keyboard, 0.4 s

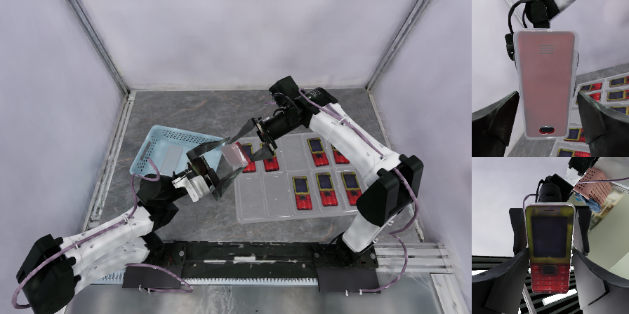R -6 531 323, -86 40 -32, 51 54 -67, 55. L -23 531 309, 87 -39 29, 48 55 -68, 80. Camera 857, -2 87 50, 100 3 0

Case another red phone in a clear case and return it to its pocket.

R> d25 f13 w23 i3 l2 x15 L> a25 f8 s9 k4 q2 j1
